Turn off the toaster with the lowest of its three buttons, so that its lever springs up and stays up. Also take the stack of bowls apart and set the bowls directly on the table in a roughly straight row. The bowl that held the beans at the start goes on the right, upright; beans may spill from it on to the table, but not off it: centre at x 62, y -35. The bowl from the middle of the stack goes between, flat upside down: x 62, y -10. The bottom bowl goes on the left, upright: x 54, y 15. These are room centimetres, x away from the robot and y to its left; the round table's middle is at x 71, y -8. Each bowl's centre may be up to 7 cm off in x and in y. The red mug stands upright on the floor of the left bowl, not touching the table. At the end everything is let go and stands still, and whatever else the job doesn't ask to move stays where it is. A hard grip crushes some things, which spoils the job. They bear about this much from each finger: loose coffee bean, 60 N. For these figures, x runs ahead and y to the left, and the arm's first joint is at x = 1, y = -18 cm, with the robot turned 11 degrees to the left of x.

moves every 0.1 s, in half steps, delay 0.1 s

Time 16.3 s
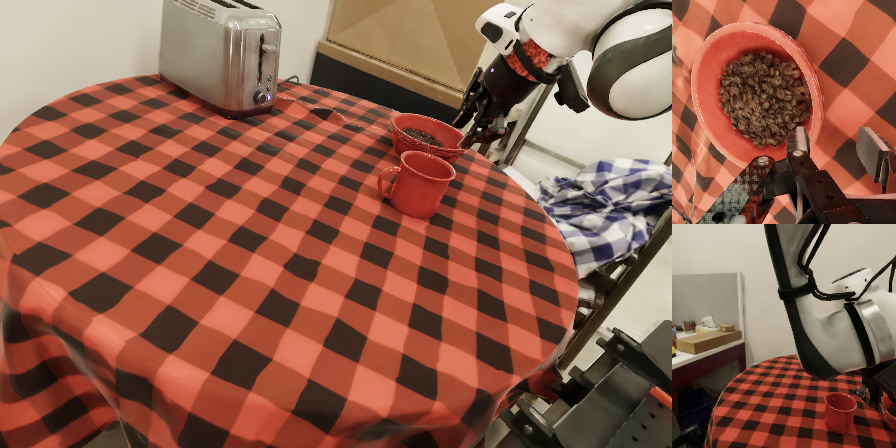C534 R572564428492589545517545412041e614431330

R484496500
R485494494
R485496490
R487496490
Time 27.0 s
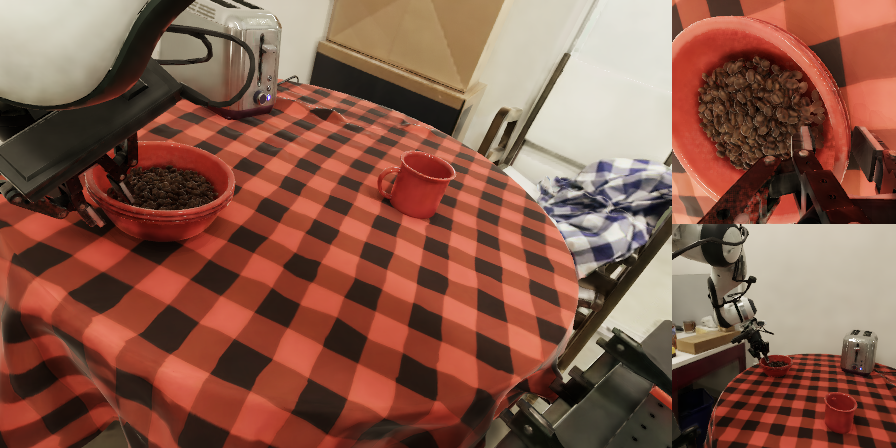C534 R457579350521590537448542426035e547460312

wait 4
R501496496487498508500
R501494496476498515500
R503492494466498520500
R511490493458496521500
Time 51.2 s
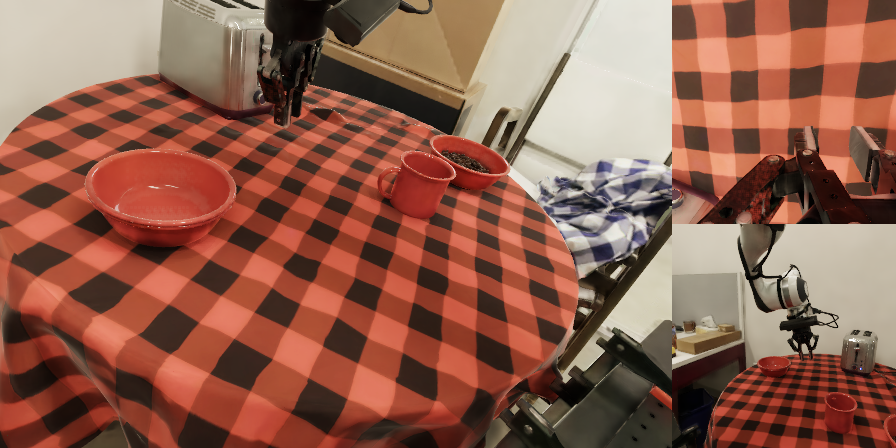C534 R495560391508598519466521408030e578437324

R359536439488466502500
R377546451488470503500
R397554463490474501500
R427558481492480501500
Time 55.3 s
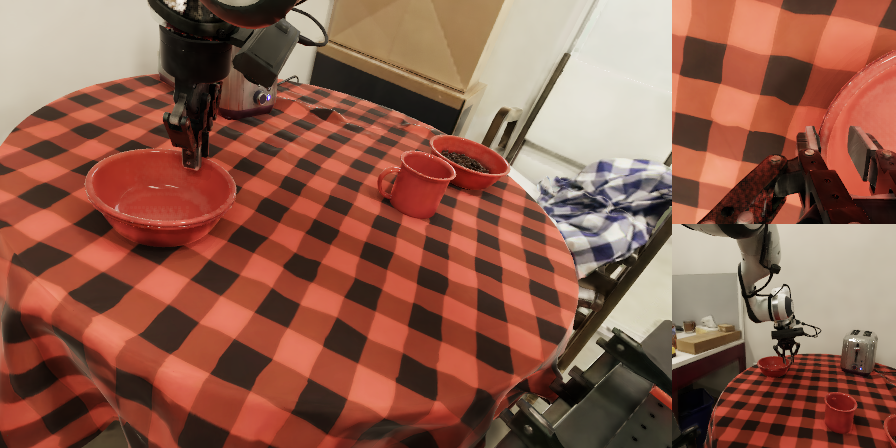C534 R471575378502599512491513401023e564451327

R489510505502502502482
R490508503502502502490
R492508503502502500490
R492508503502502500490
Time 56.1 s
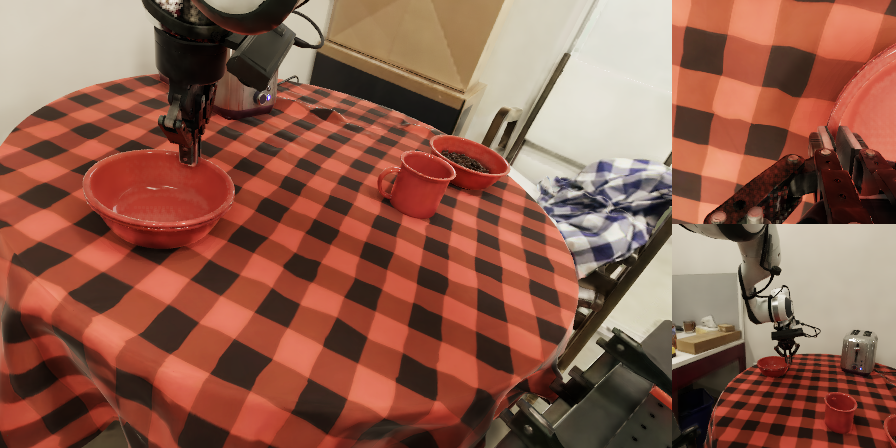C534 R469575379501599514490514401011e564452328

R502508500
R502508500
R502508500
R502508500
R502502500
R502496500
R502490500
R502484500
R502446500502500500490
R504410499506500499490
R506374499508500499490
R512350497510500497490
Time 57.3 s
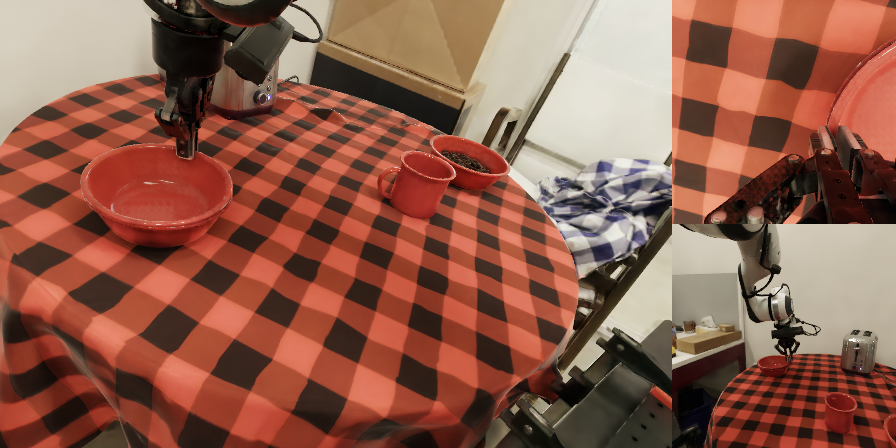C534 R468572379500599515490515402010e564451327

R519338492511500495491
R525338487511500493492
R528382482505502493493
R532424480501502494493
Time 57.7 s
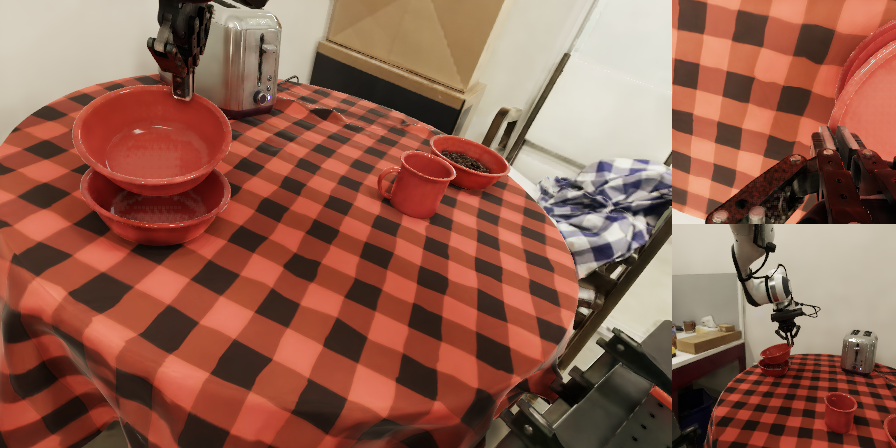C534 R466552381500598522490522403008e567444322

R531462478
R531482478495502495493
R530484480496502497493
R528482482
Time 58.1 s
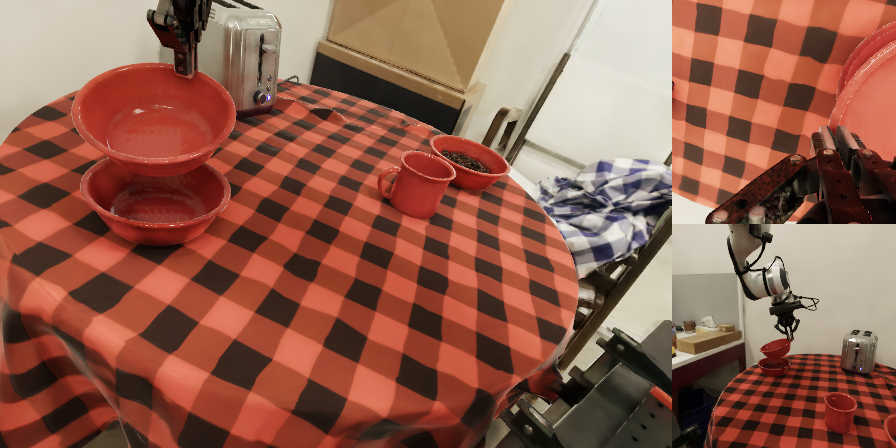C534 R466548381501597524490524403008e568440320

R524478485
R519478490
R513484492
R505492495
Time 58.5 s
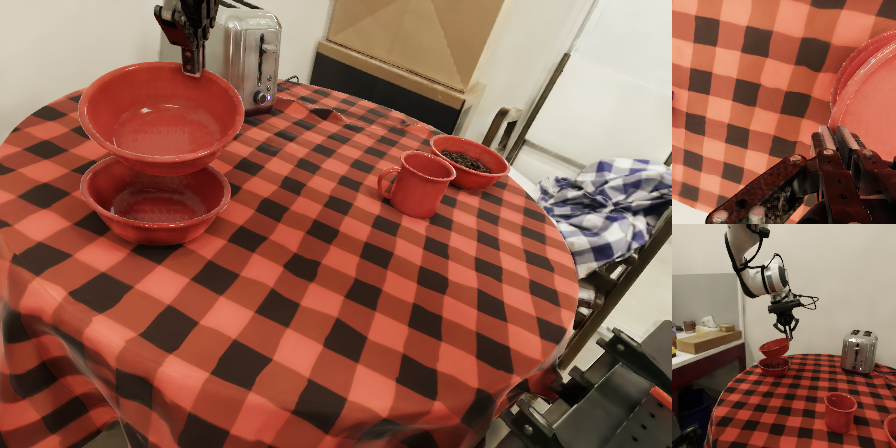C534 R469546379502597523489523403008e569438319

hold
R496506501
R494508503
R492506503
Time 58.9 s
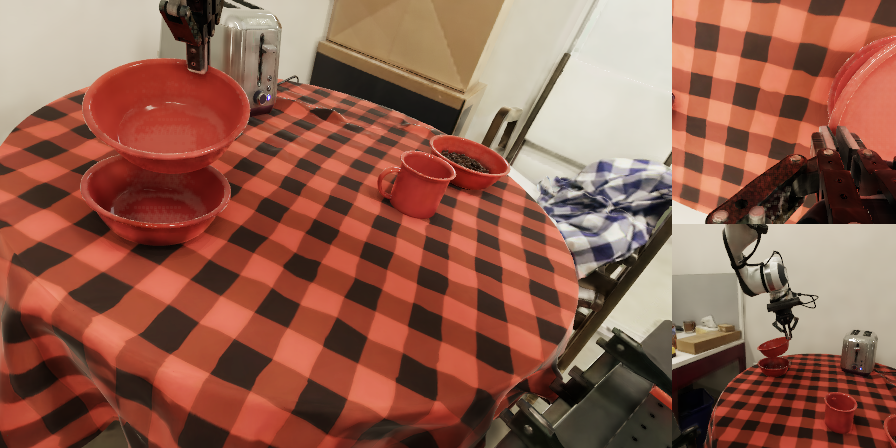C534 R470545378503597522489522403008e570437318

R492504503
R492504503
R492504503
R492504503
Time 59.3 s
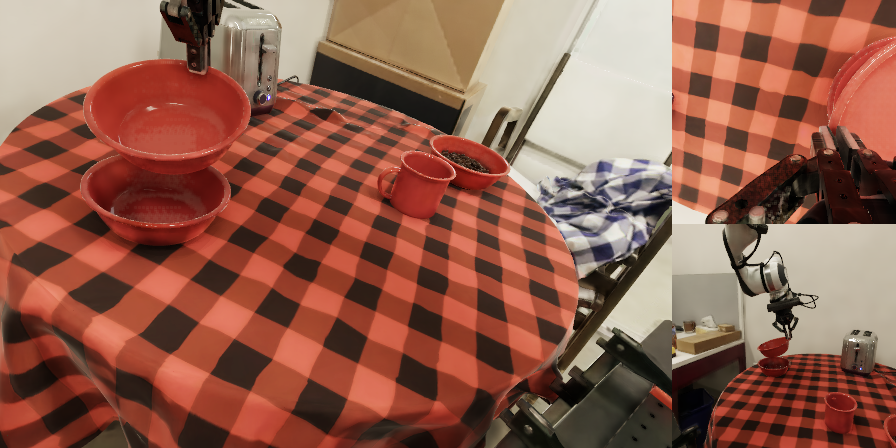C534 R471545378503597522490522403008e570437318

R492504503
R493502505
R493500505
R493500505
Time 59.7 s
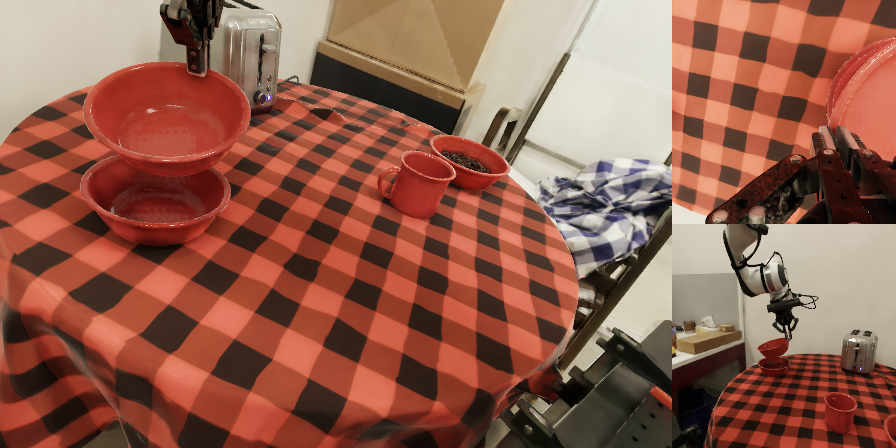C534 R470545378503598522490522403008e570437318

R494500503
hold
hold
hold
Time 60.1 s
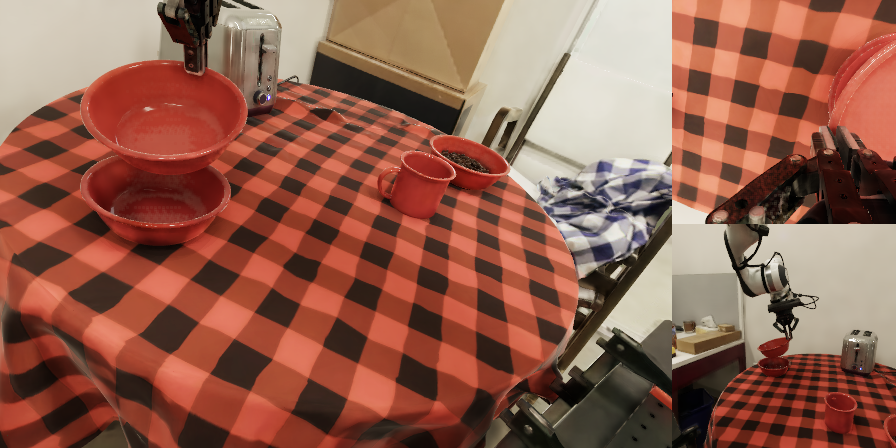C534 R470545379502598522490522403008e570438319

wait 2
R516482518516500498493
R533464538532500496493
R554460560546500494493
R573460569556502493493
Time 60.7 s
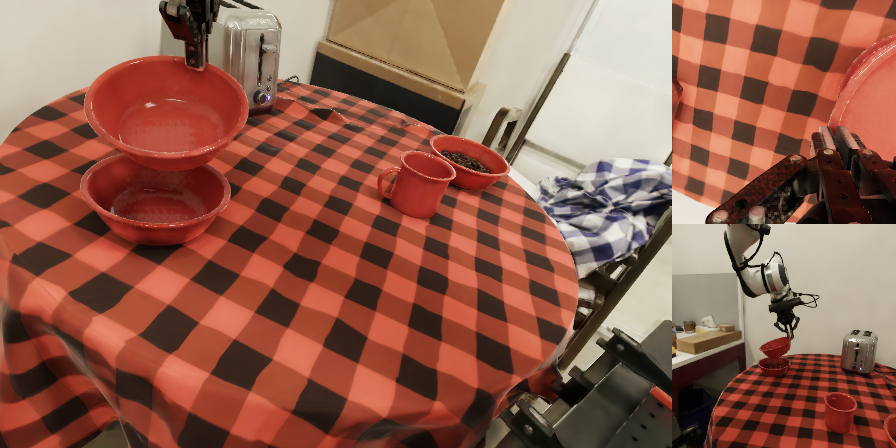C534 R470544382502596528492528404008e570437318

R566470546544504494493
R572476543544504494493
R575476549546504496493
R563478538538504497493
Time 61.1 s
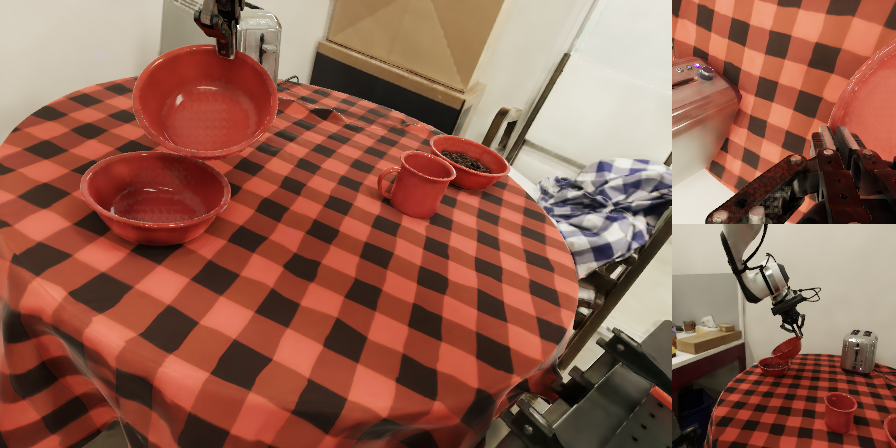C534 R477541392504588547493548412008e572434315

R568482544540504499493
R571482550546504498493
R559482539538502499493
R562484541540502499493
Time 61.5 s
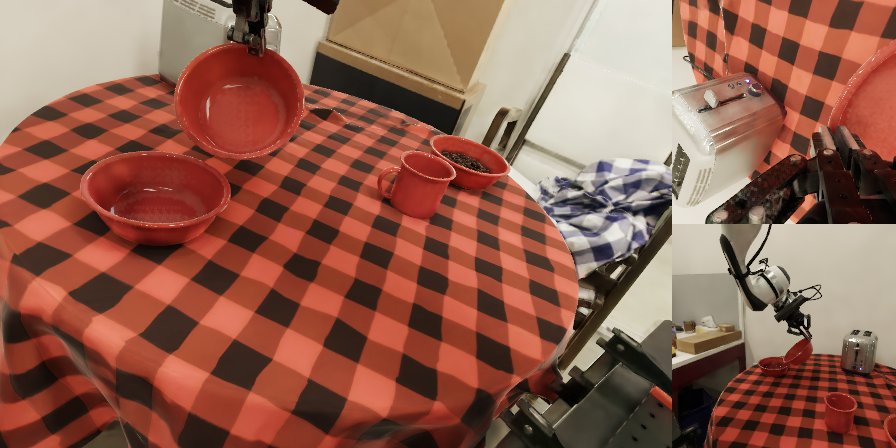C534 R485541401507577563494564423008e572433313

R566484546544502500493
R555482535536502501493
R562486541540502501493
R565484548544502498493
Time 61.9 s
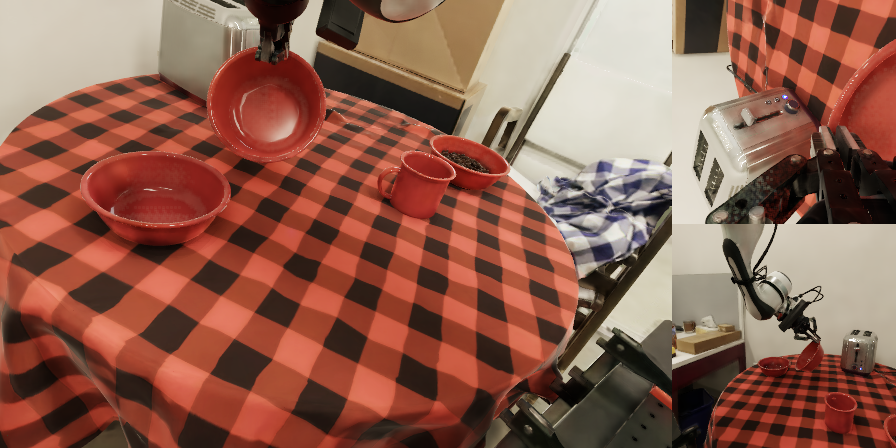C534 R492542409508565576495576435008e572433313

R553484538538502499493
R556490543540502499493
R557494551546500500493
R543494541540500501493
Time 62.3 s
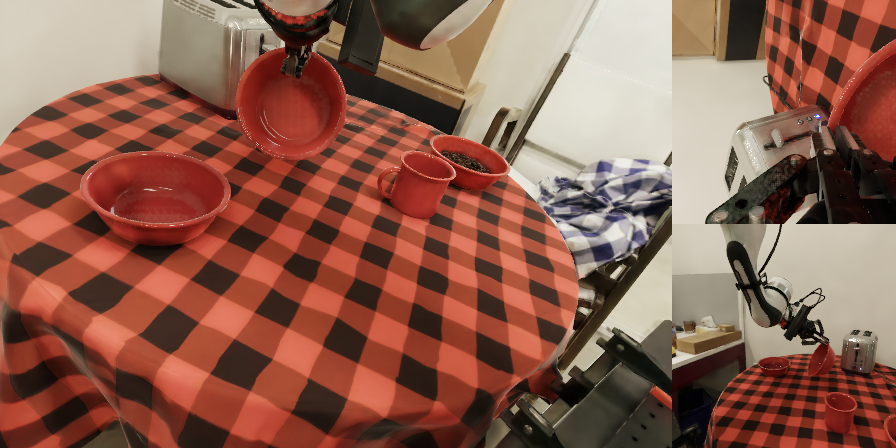C534 R500541416509550586497586450008e571433313

R548504544542500501493
R549506550546500500493
R537500540538498501493
R540510543540498501493
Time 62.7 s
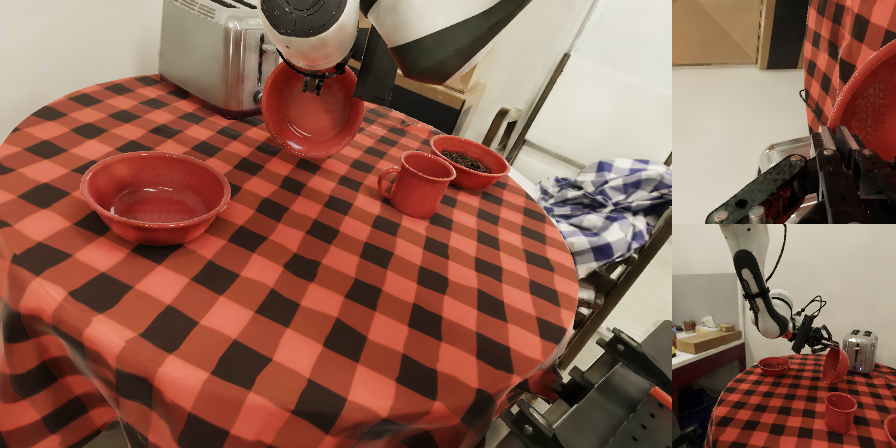C534 R508544424511533594498594467008e568437315

R540514547546496500493
R529506539540496501493
R520522532540494501493
R509530527540494501493
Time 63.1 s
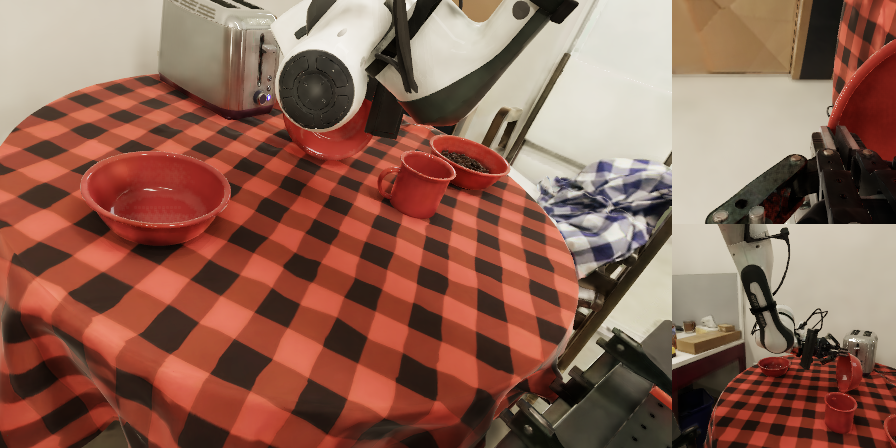C534 R515548430513516598500599484008e563443318

R496524497532494502493
R485524464523492503493
R482532436510492503492
R484538419505492505492
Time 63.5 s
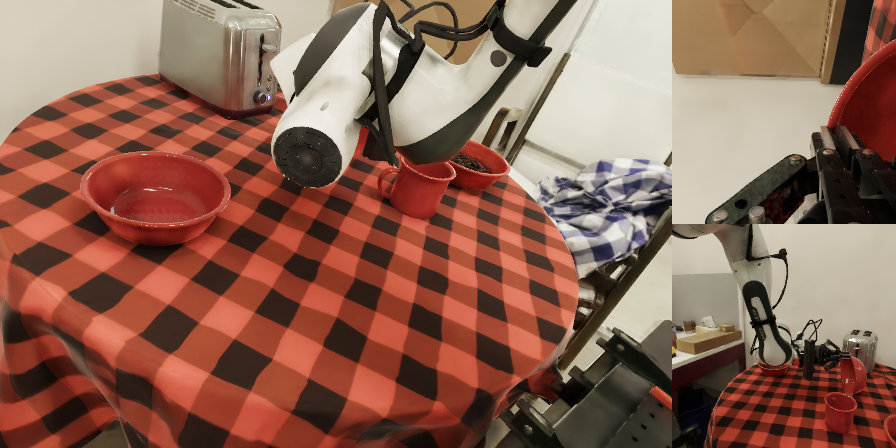C534 R516549430513501599503600499008e558449318

R488544407499494506492
R493550398497496506492
R497554394495496507492
R499556393493496509493
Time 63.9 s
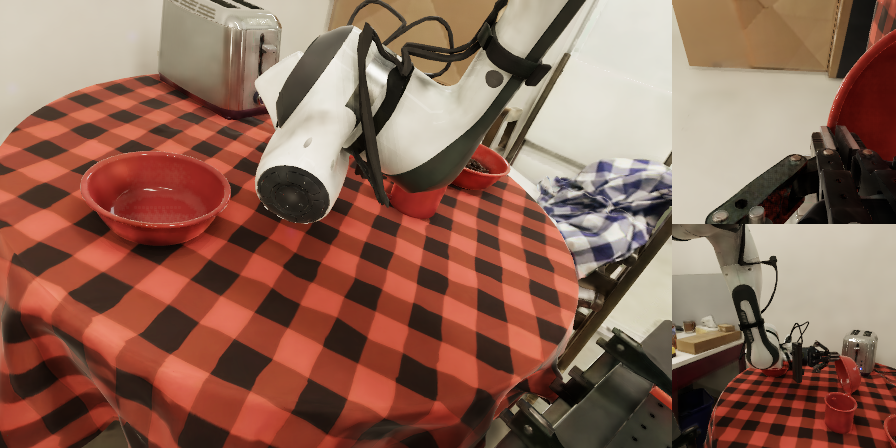C534 R513550420512497599504600503008e555450314

R501554397493496509493
R502550401493496509492
R502542423495496509493
R503530443495498509493
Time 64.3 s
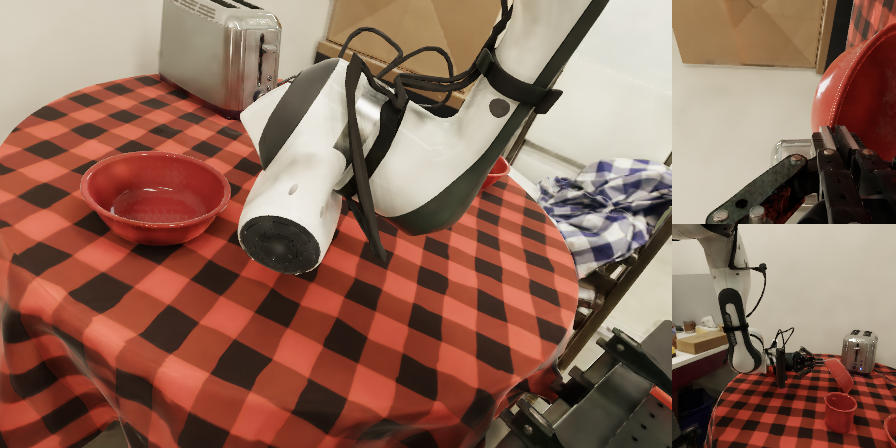C534 R512557406511500599503600499008e552450311

R506520465493498507514
R507514477491500507511
R508514481487500508528
R508514481483500508519
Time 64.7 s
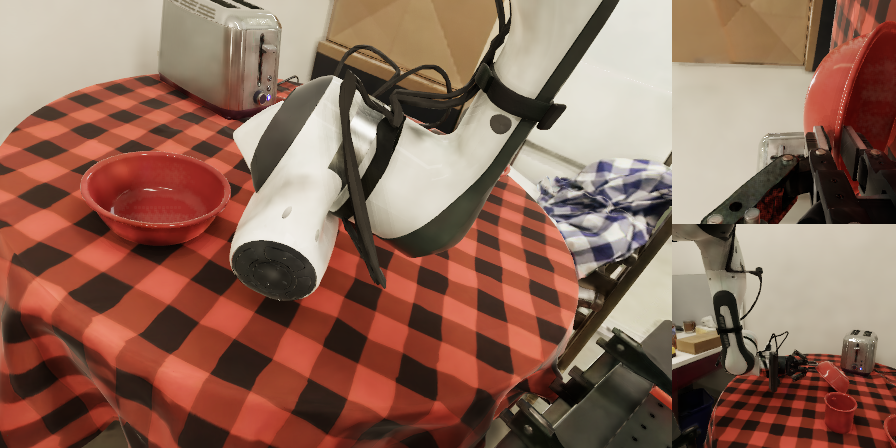C534 R511561401511504599502600496018e551450310

R508512483481500508533
R510510485479500509526
R513510490477500507535
R513510494475500507526
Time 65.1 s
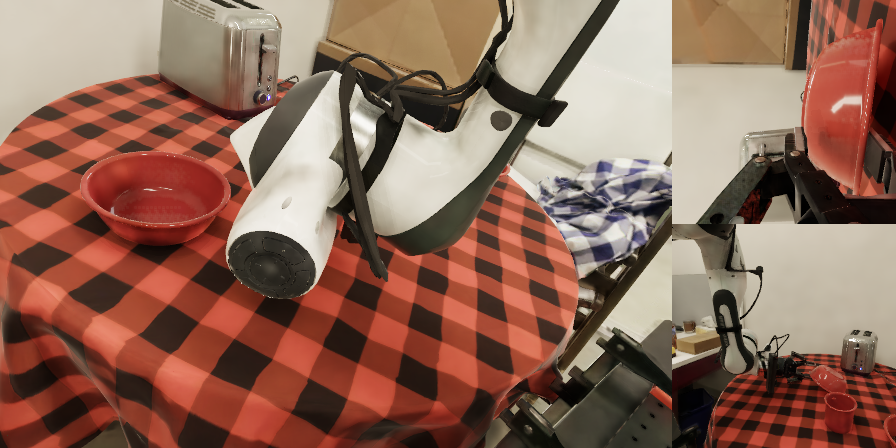C534 R510566399510513599500599487048e552450310

R516514502470500506535
R515516506468500504526
R515524504464500505517
R512532500462500505508
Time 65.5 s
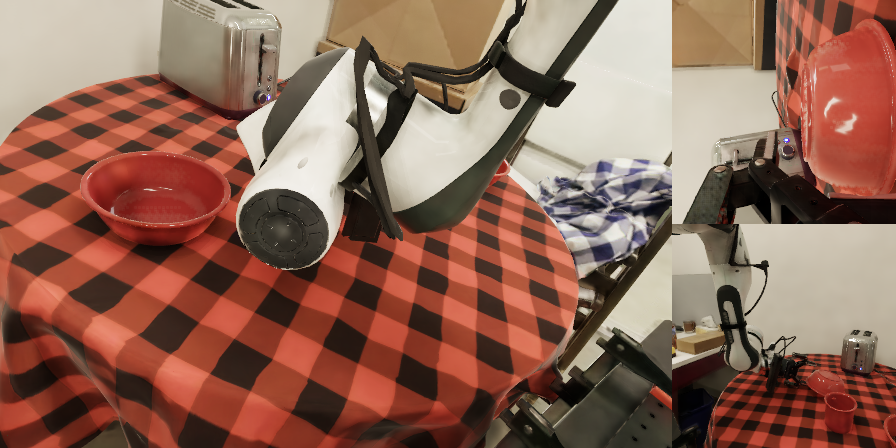C534 R511572400510527596497596473083e555448313

R508534497462500505500
R505532495464500503500
R502518486474500501500
R501504476486500502500
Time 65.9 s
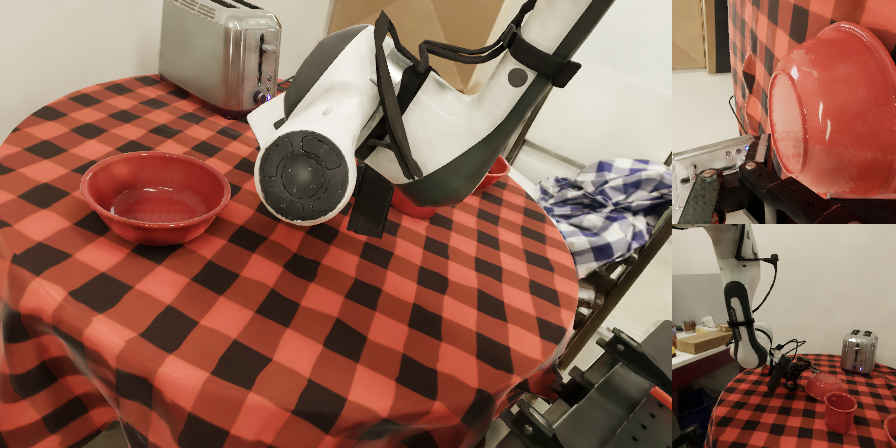C534 R512578400509544589496590456088e559446316

R499498460492498501500
R500496452
R504496449
R510494450
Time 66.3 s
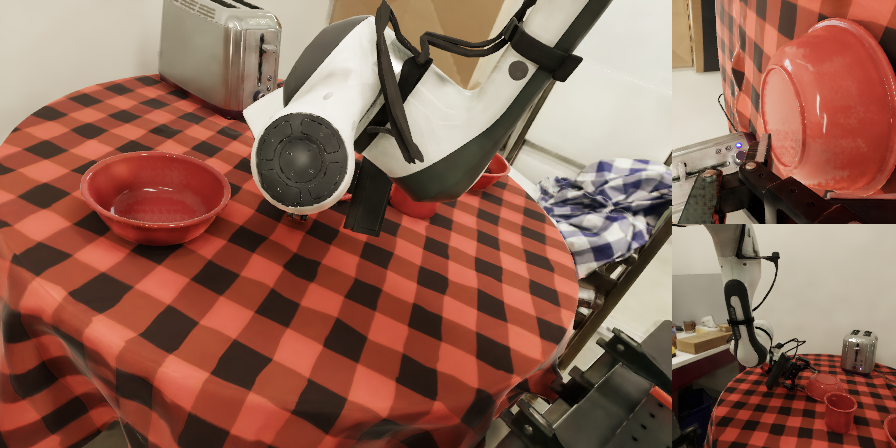C534 R510579398509548587495588453087e560445317

R512492454
R515490458
R515488462
R516488464
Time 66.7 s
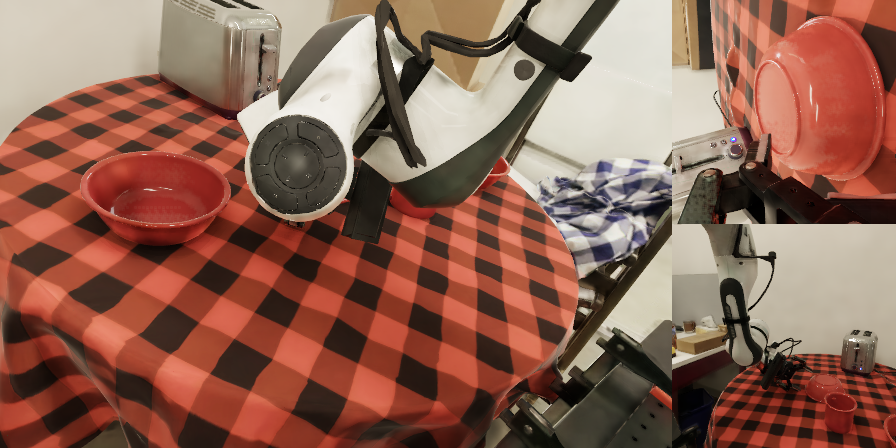C534 R509579393508549587495587451087e560444315

R516486464
R516486470
R515484476
R516484482
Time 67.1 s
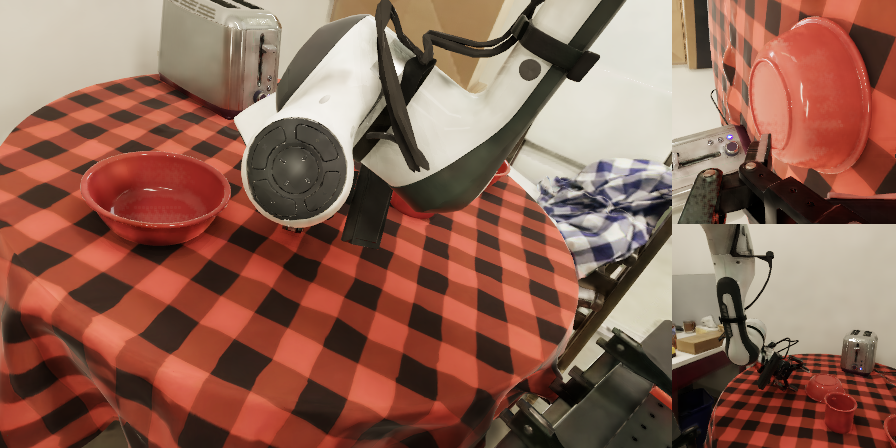C534 R509579391508550587496587451087e560444315

R516484484
R516484486
R516484486
R515484488
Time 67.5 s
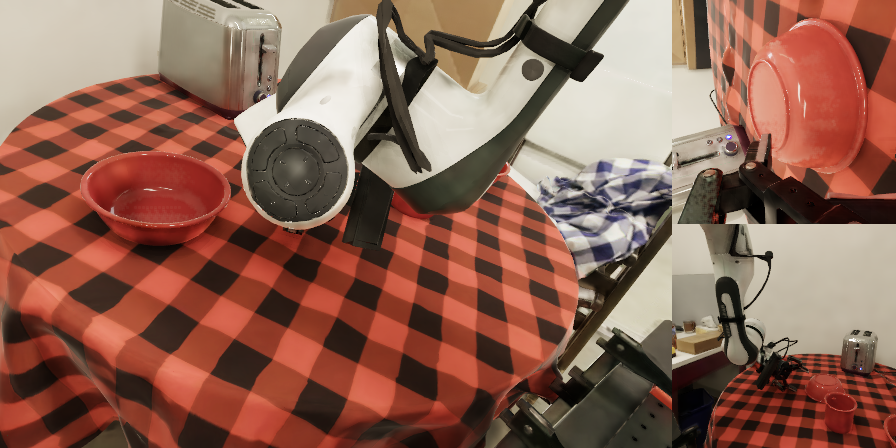C534 R510579390508550586496587450087e560443314

R509486493
R506490497
R502494502
hold
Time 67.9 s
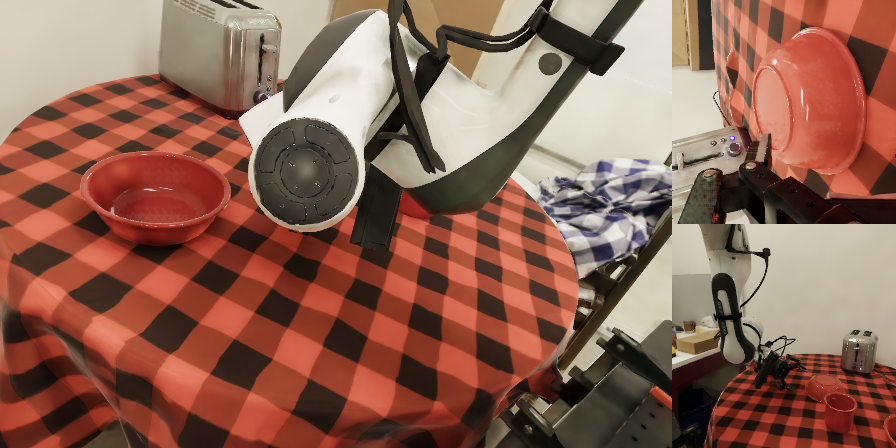C534 R511577388509549587496587451087e561441313

R499502504
R499504504
R499504504
R499504504
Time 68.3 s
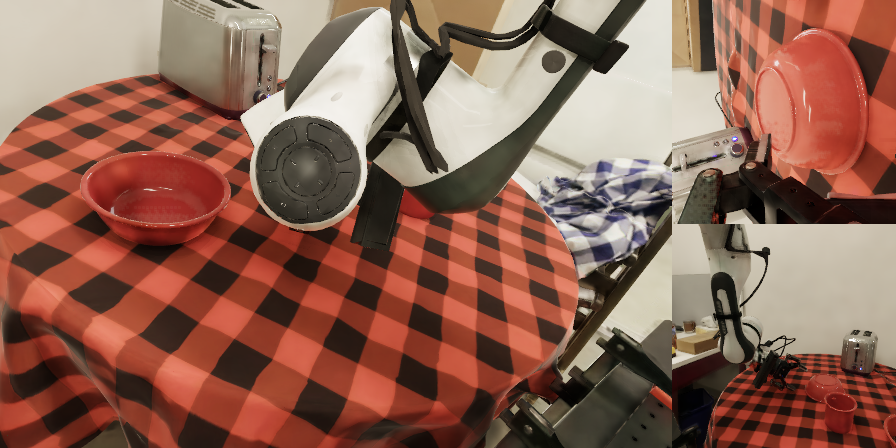C534 R511577388509549587495587451087e561441313

R498504502
R496504502
R496504501
R496506501
R496506501
R496506502
R498506502
R498504502
R496504502
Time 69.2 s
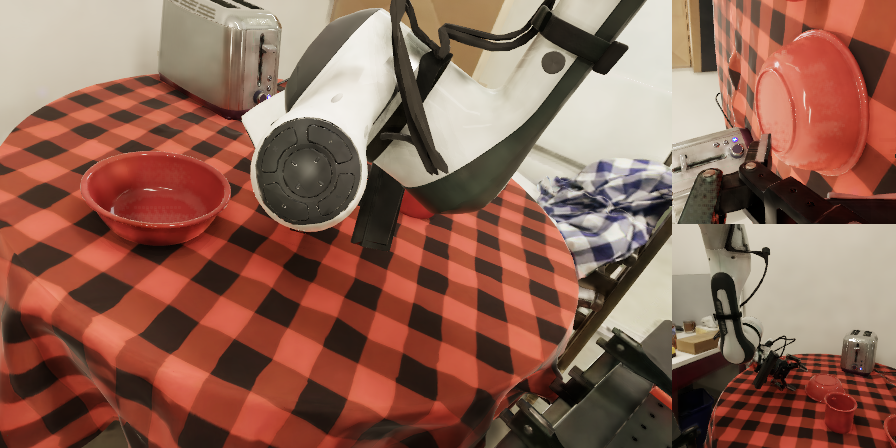C534 R512577388509549587496587452087e561441312

R496502502
R496502502
hold
hold
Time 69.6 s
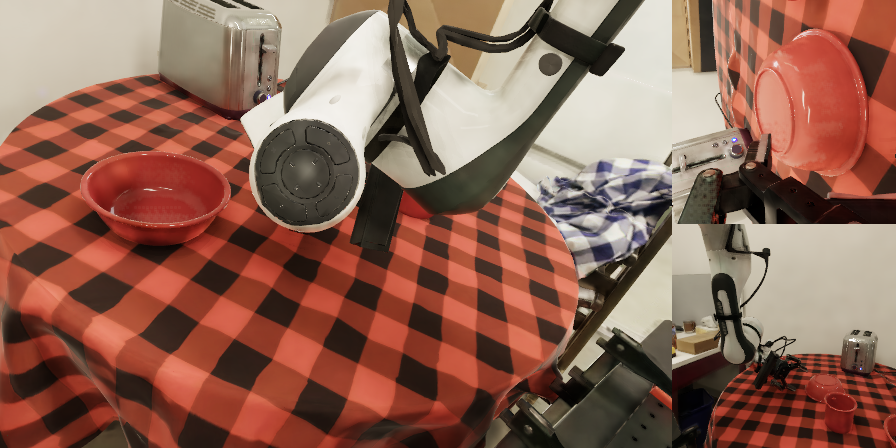C534 R511577388509549587495587452087e561441313

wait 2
R514480496484504504490
R529462492470506506490
R554446497459510509483
R577430502453510508491
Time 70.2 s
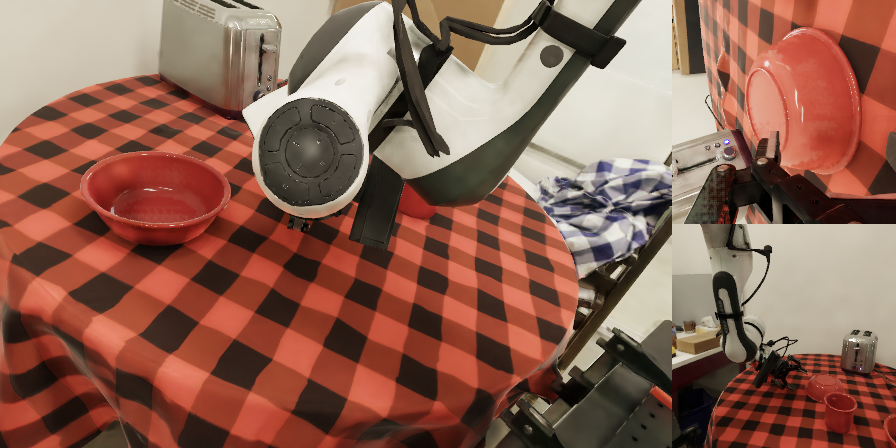C534 R511578388509555583492583445077e563439313

R593426502448510507483
R601428499448508507491
R600436495448508507483
R598442494451508508491
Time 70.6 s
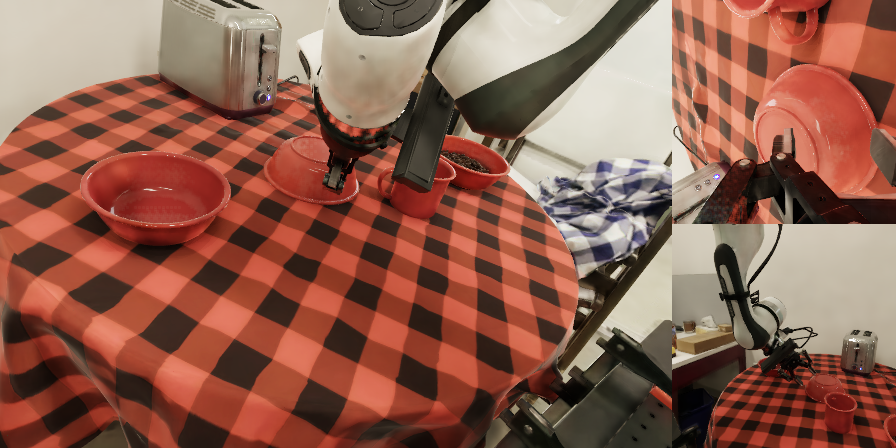C534 R522570391510575566483566427058e577430314

R596450492451506508483
R594454492451506508491
R594460494451504508489
R592464494451504510500
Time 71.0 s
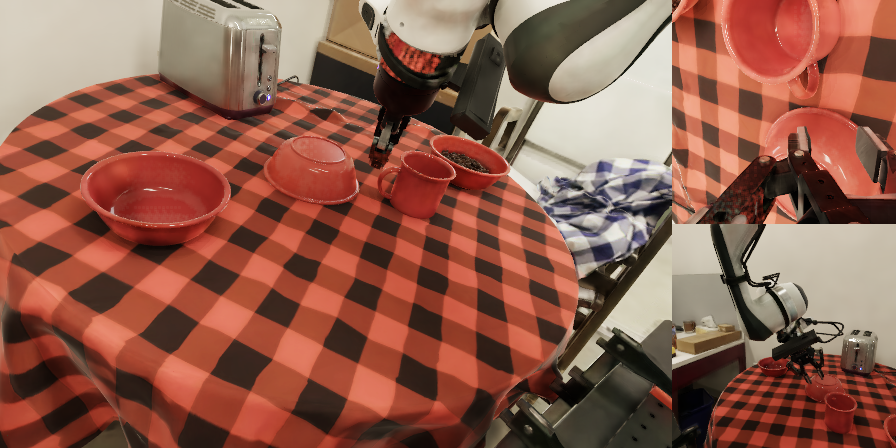C534 R535564393509589544475545414039e588424313

R590474493453502510500
R588484493453502510500
R573504489457502509500
R554520483461500507500
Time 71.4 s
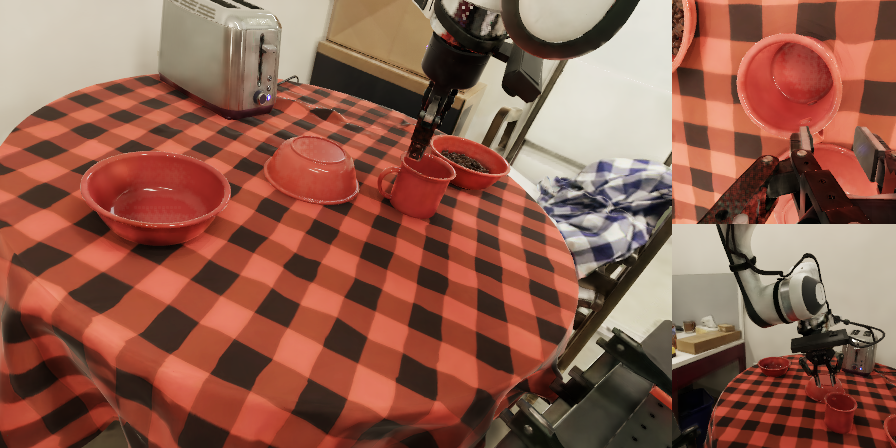C534 R548562396505598521468521408036e596422313

R528516482472498504500
R506512485482496502500
R494506487488494502500
R492500487492494501500
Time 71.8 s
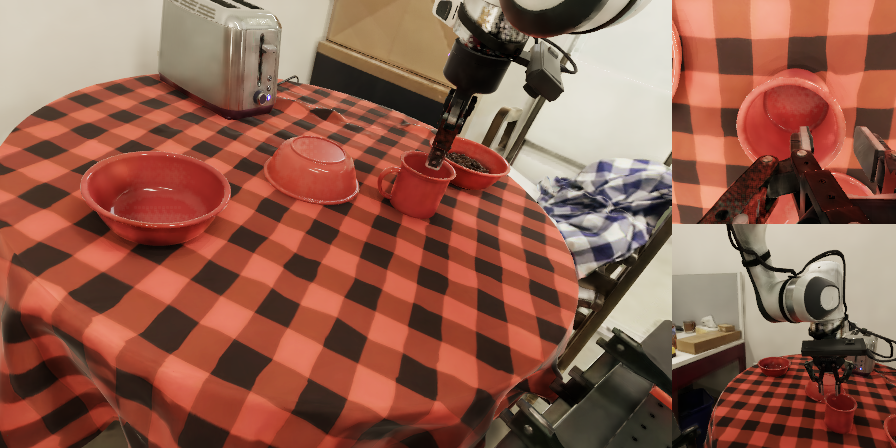C534 R554564395503599510466510407036e599423315

R495498489492496501500
R497496490494496501500
R499496494494496501500
R501498496
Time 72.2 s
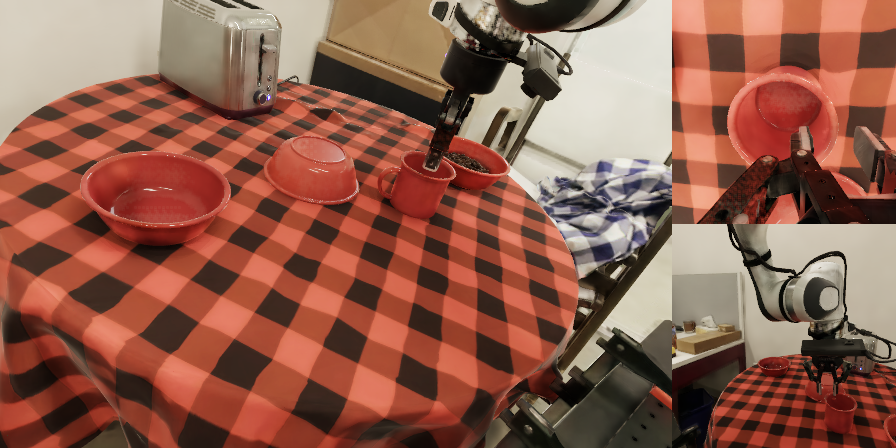C534 R552564394502600507467508406036e599423315

hold
hold
hold
hold
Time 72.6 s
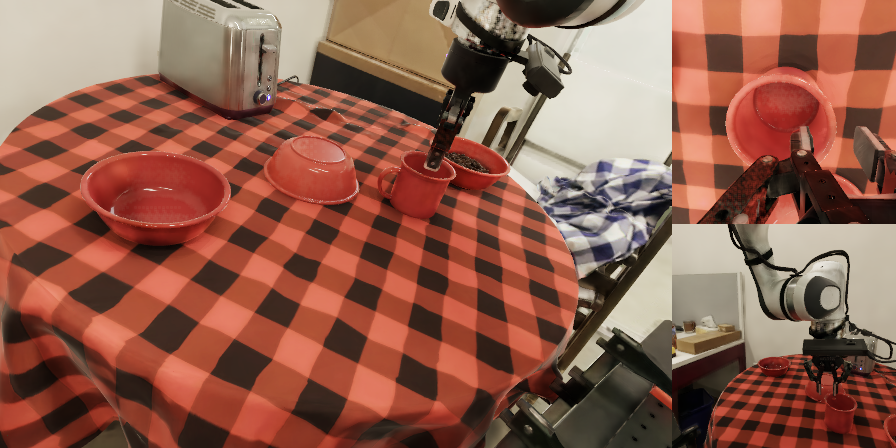C534 R553564394502600506468506405036e599423316

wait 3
R498514498
R494528497
R494542497
R492552499
R493554505
R495552509
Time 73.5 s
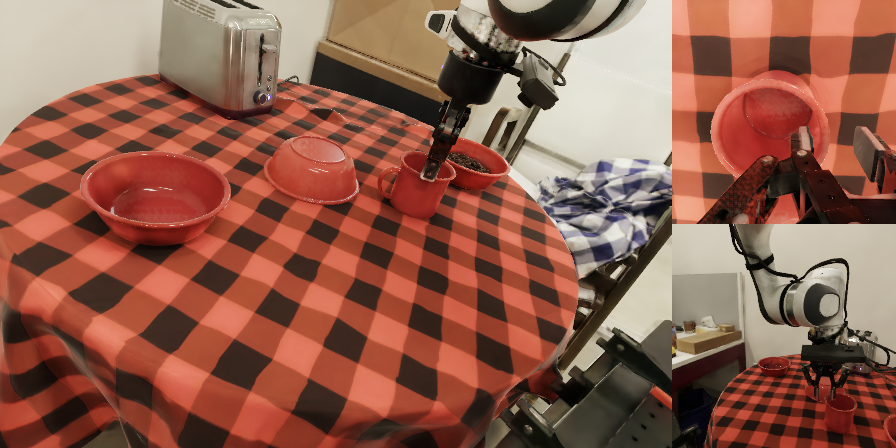C534 R552568392501600504469504405036e599424318

R496538513506502499500
R496524513508504497500
R496512515508504497464
R496504513508502497464
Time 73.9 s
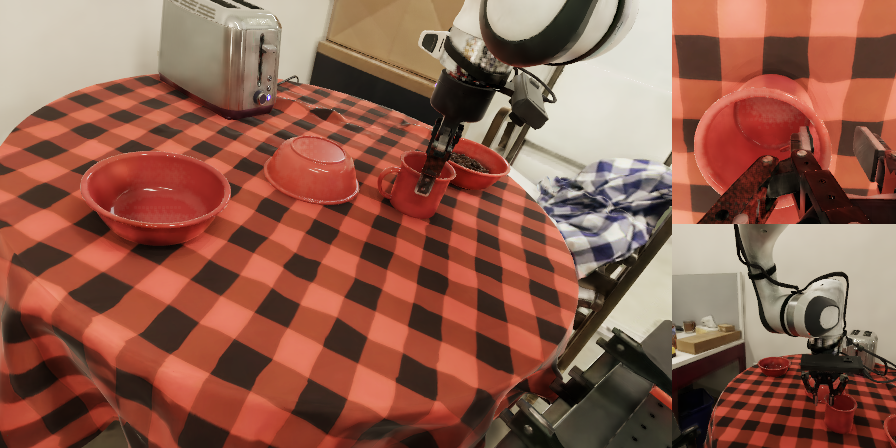C534 R552574392501600503469503405035e598427322

R498502512508502499466
R500504512508502499476
R501504508506502499485
R500504502502502500495
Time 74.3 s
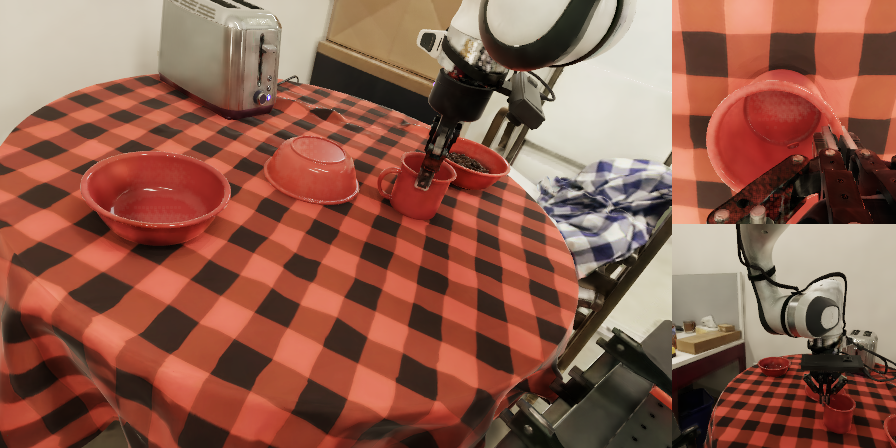C534 R552574393502600505469506405005e597427322

R500504500
R500504498
R500504498
R500504498
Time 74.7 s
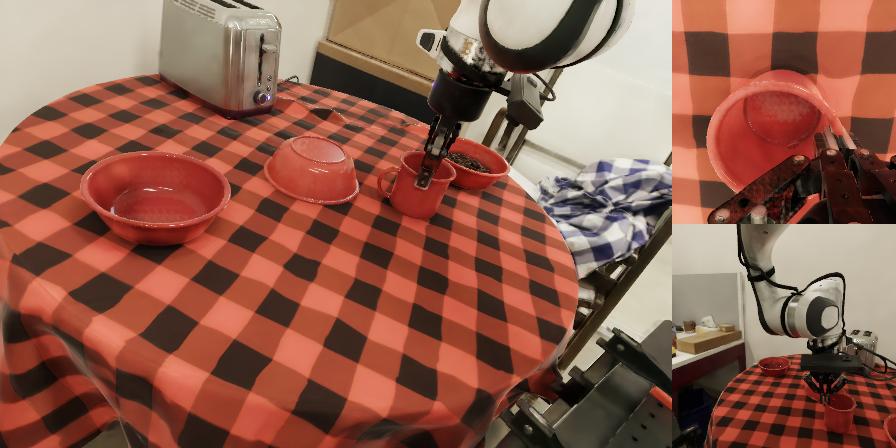C534 R552574393502600506468506405005e597427321

R500504498
R500504498
R500504498
R500504498
R500504498
R500504498
R500504498
R500490498
R500474498
R500440498
R500404498
R502372498
R503350494
R507378489
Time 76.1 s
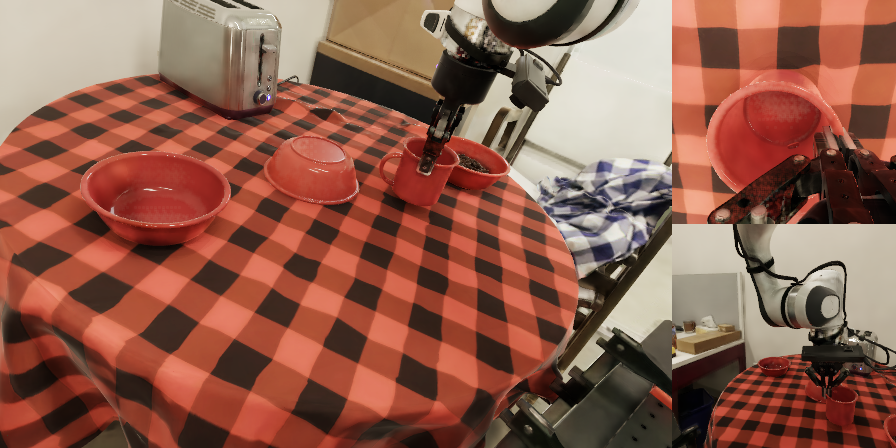C534 R551566395502600507466507406005e598424317

R508416485
R508454481
R508478481494496501496
R508486483
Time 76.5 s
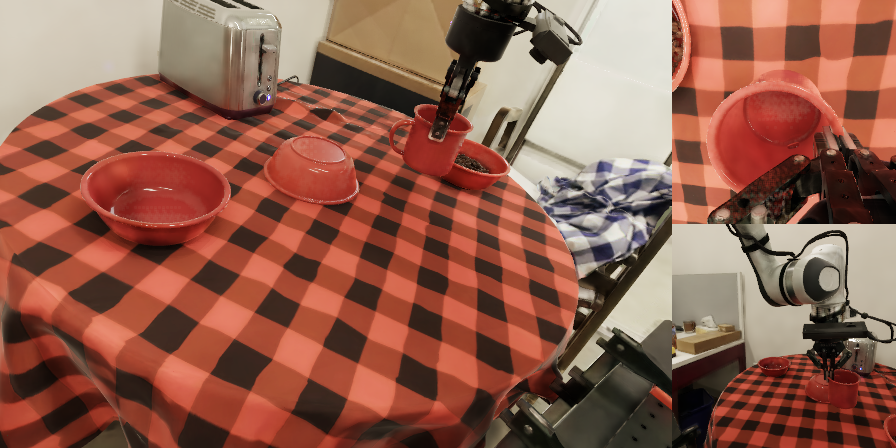C534 R551555395502600507467508406005e600420310

R507488489
R503490494
R500492498
R498496500
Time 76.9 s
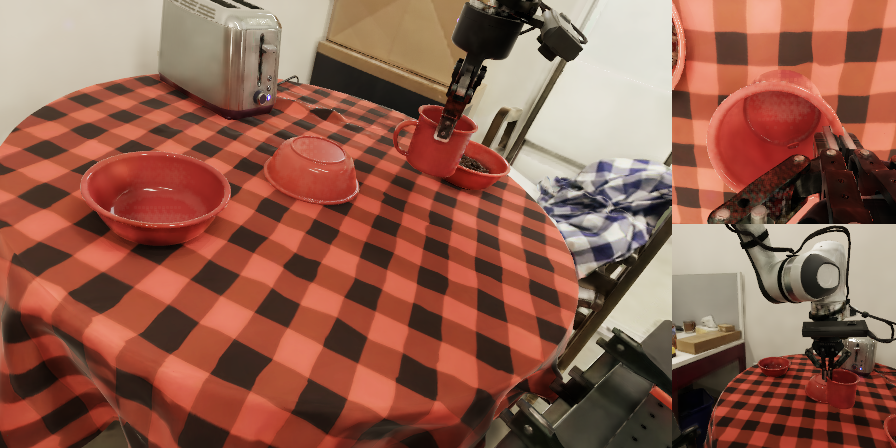C534 R552553393502600506468506405005e601419308

hold
hold
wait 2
R464496484
R427492467
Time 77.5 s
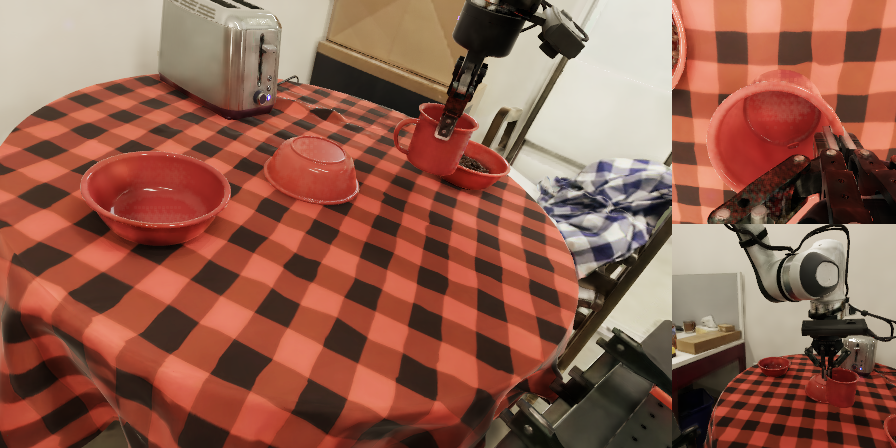C534 R552553393502600506468506405004e600419307

R391486449
R367482438
R361478437
R364478443
